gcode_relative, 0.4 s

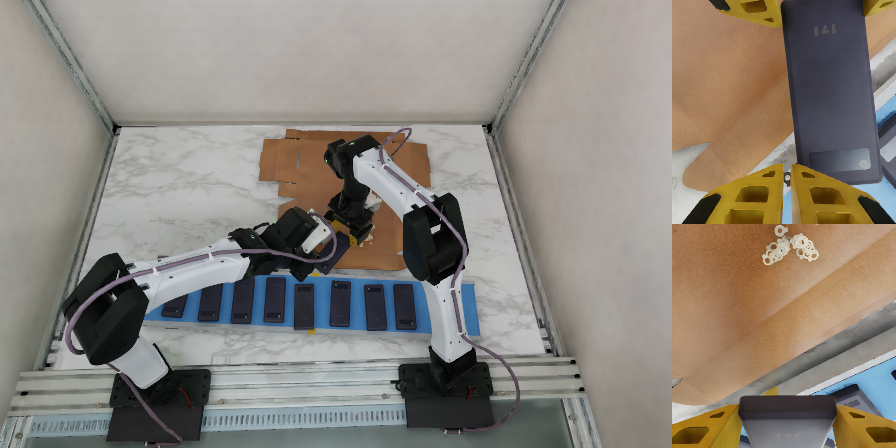R 317 -94 95, -25 12 -96, -63 -77 7, 45. L 263 -12 103, 39 -40 -83, -73 -69 -1, 3. Camera -157 -26 977, 50 -5 -87, -3 -100 4

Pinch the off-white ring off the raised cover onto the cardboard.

T1 G91 G1 X-51.7 Y-88.1 Z-3.6 A1.7 B2.2 C16.1 S0.0
T2 G91 G1 X1.7 Y-2.3 Z1.0 A0.2 B0.1 C0.1 S0.2
